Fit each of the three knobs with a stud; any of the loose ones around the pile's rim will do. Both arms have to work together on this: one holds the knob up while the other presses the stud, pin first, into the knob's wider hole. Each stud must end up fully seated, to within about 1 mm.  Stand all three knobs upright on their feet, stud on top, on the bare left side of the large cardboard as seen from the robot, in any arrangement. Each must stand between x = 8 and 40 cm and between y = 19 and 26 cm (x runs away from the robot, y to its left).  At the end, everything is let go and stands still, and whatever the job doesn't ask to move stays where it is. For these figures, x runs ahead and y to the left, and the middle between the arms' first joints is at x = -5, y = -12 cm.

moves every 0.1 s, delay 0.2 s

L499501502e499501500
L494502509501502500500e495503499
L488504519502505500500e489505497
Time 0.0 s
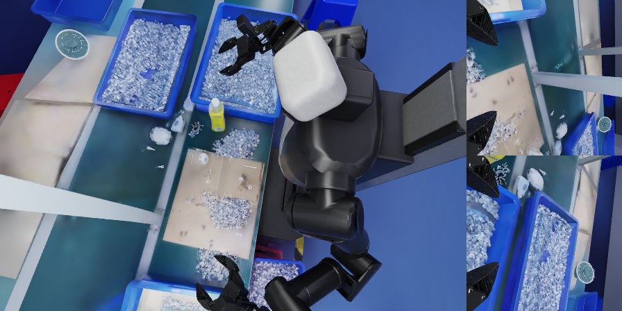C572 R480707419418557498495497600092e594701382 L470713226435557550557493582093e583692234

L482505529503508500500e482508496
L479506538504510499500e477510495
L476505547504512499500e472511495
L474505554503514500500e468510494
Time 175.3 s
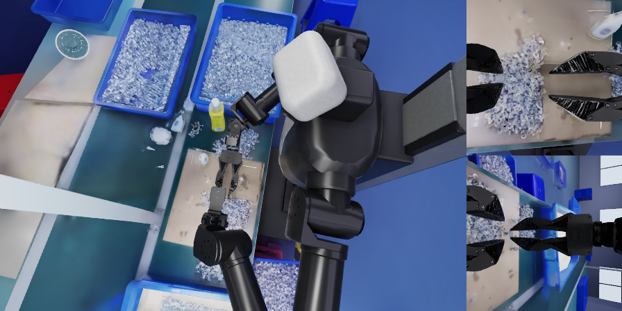C572 R488729287480532407402499521027e567699403 L482741268506596528598500480013e522641189

R506492509 L498505486
R504496506 L497505485499499500490
R502500503 L498505485
R502502502 L497505485
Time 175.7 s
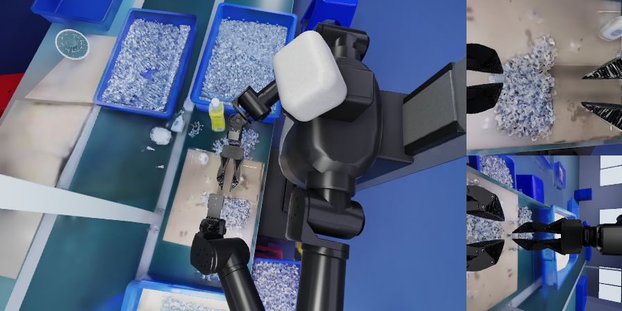C572 R490725290480531407402499521027e568698406 L480742263505596528598500480013e523637189

R501503502 L497506485499499500490
R501502501 L497506485
L498505486
L497505485499499499490
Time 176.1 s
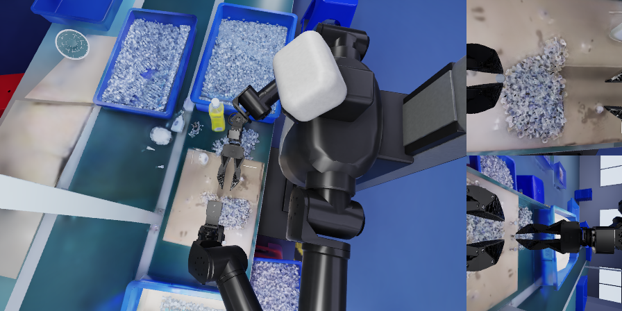C572 R490725290480532407402500521027e569697406 L479744257505596527598500481013e523633188

L497505485
L498505485499499500490
L498505485
L498506486
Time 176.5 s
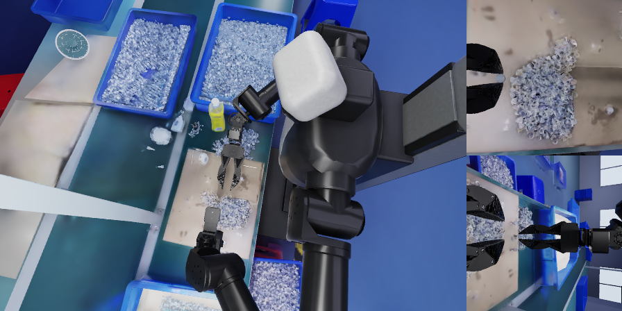C572 R490725290480532407402500521027e569697406 L478746252505596526598500482013e524631188

L497506486499499500490
L497507487
L498508490
L499510493
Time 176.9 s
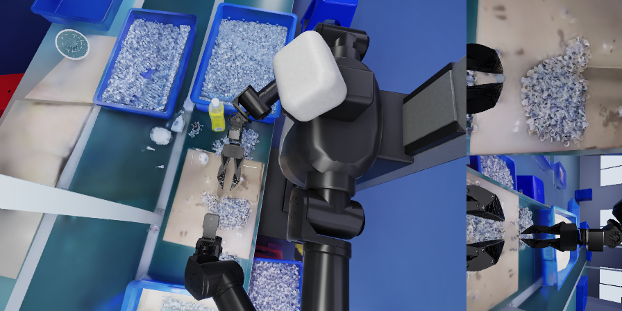C572 R490726290480532407402500521027e569697406 L477748247505597526598500482013e524630188

L500511496
L500512499
L500513500
L501512501
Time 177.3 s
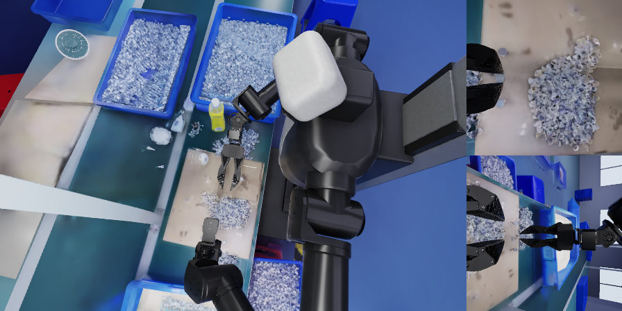C572 R490726290480532407402500521027e569697406 L476752244505597525598500482013e524632188

L502510501
L501506501
L501503501
L500501501500499500516
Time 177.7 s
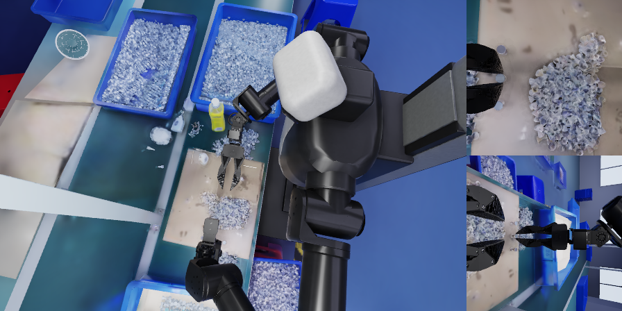C572 R490726290480532407402500521027e569697406 L476756245505597525598500482013e524635188

L500500501500499500516
L500500501500500500514
L500500501500500500506
hold
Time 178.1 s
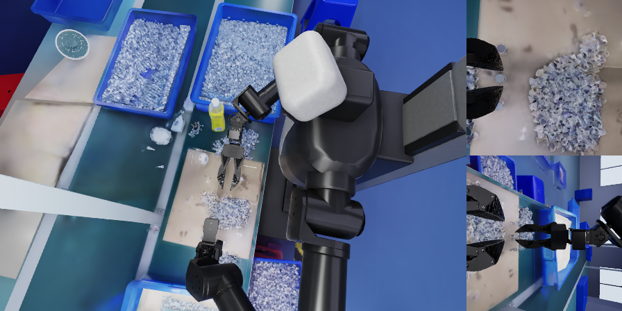C572 R490726290480532407402500521027e569697406 L476756244505597525599500483026e524636188

hold
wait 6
L500495500
L500489500
L498486498
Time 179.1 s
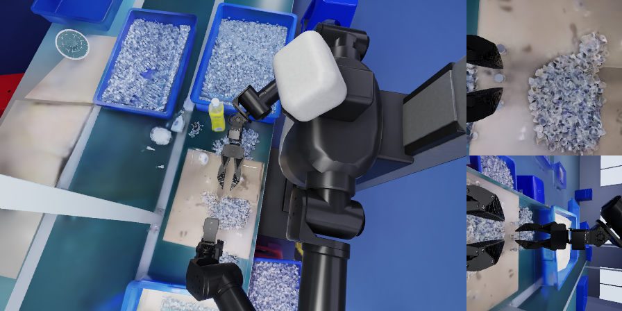C572 R490726290480532407402500521027e569697406 L477756245505597526599499483028e524635188

L497486497
L498486497
L498486497
L497487495
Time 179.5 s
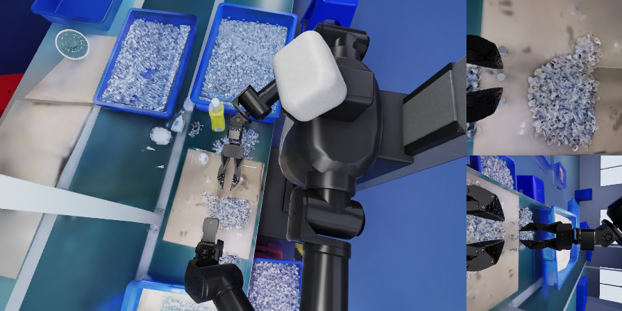C572 R490726290480532407402500521027e569697406 L477750245505597525599499483028e524630188

L497488494
L498492496
L498493496
L499492496
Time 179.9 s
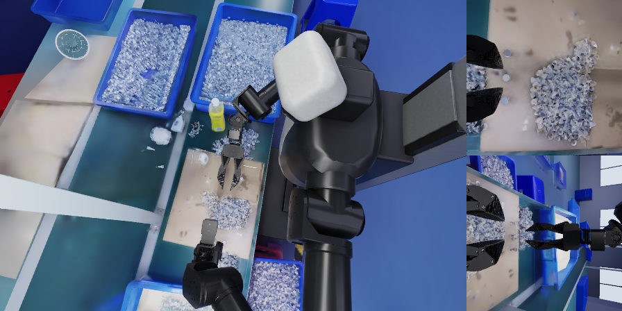C572 R490726290480532407402500521027e569697406 L476746243505597525599499483028e524625188

L498492495
L499492496
L499493496
L499493495
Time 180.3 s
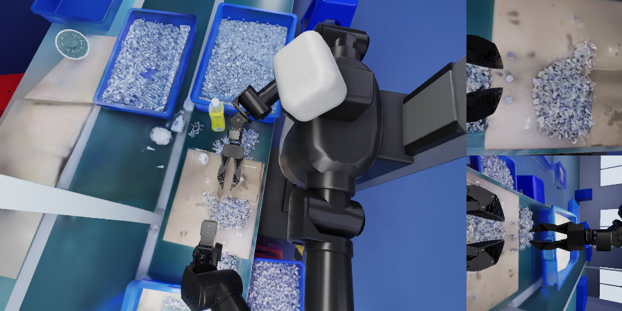C572 R490726290480532407402500521027e569697406 L476743242505597525599500483028e525622188

L500494496
L500495496
L500496497
L500496497
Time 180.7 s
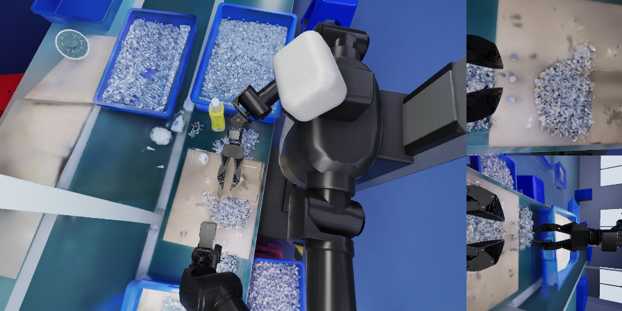C572 R490726290480532407402500521027e569697406 L475741241505597525599500483028e525620188

L500496497
L500496497
L501496497
L501498498
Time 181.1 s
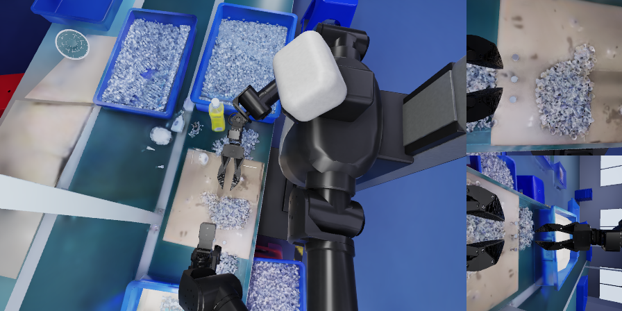C572 R490726290480532407402500521027e569697406 L475739240505597525599500483028e526618188

L500498498
L500497498
L500496497
L500497497
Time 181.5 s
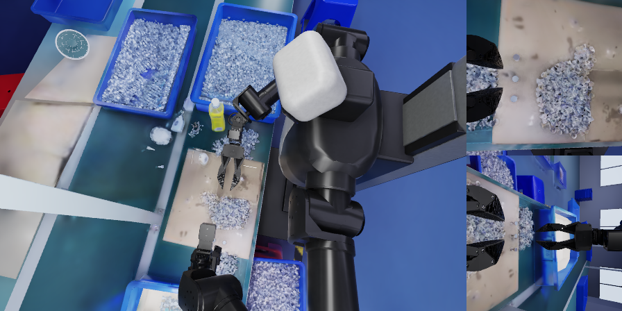C572 R490726290480532407402500521027e569697406 L475738240505597525599500483028e526617188

L500497497
L500497497
L500496497
L500497498
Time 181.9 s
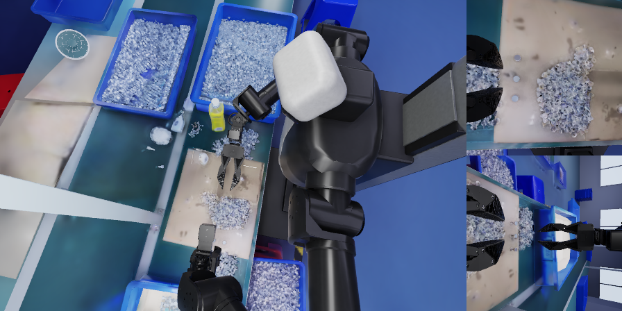C572 R490726290480532407402500521027e569697406 L475737239505597525599500483028e526616189

L500499498
hold
hold
hold
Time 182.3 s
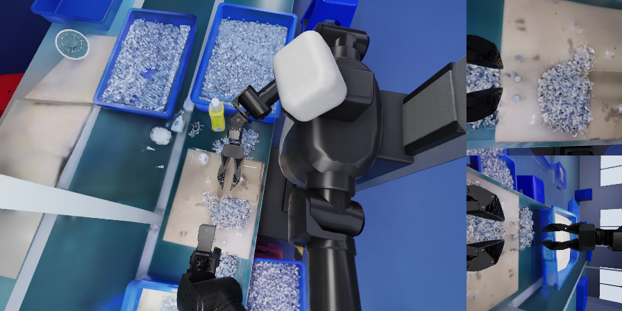C572 R490726290480532407402500521027e569697406 L475736239505597525599500483028e527615189

hold
hold
hold
hold
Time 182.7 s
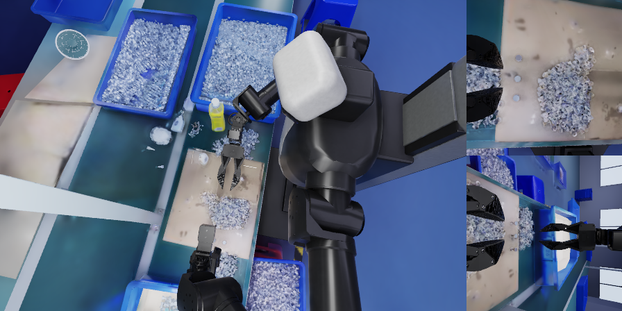C572 R490726290480532407402500521027e569697406 L475736239505597525599500483028e527615189

hold
hold
hold
hold
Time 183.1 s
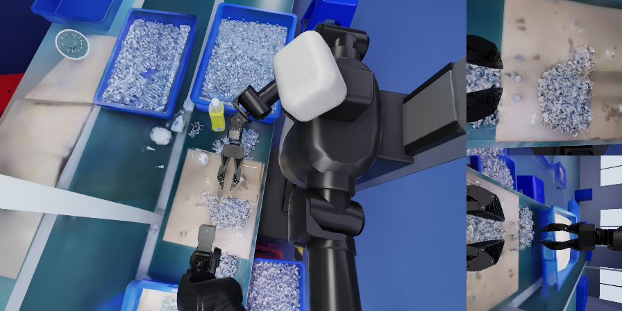C572 R490726290480532407402500521027e569697406 L475736239505597525599500483028e527615189

hold
hold
hold
hold
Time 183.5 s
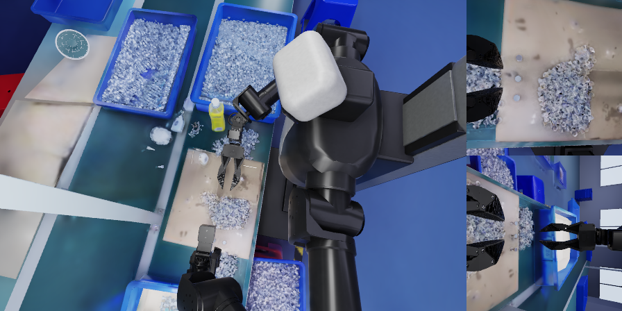C572 R490726290480532407402500521027e569697406 L475736239505597525599500483028e527615189

done
